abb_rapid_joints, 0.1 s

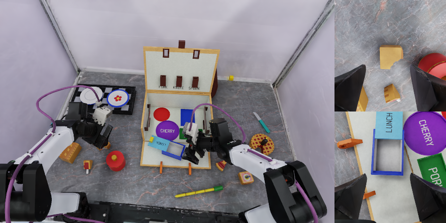R joints 23 89 41 0 -42 -36, 274 -74 77, 18 82 -55, 98 -22 -1, 76. L joints 5 78 46 -31 14 28, 288 303 77, 45 -21 -87, -44 -90 -1, 75. Camera -83 -12 884, 55 3 -83, 8 -100 2
T_ROB_R: MoveAbsJ [23.4,88.8,40.6,0.3,-42.2,-36.1], vmax, fine, tool0;
T_ROB_R: g_MoveTo 76.5;
T_ROB_L: MoveAbsJ [4.6,78.3,45.9,-31.1,13.8,28.1], vmax, fine, tool0;
T_ROB_L: g_MoveTo 74.9;

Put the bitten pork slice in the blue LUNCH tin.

T_ROB_R: g_MoveTo 77.2;
T_ROB_L: MoveAbsJ [3.5,79.7,44.9,-28.8,14.4,27.1], vmax, fine, tool0;
T_ROB_L: g_MoveTo 75.4;
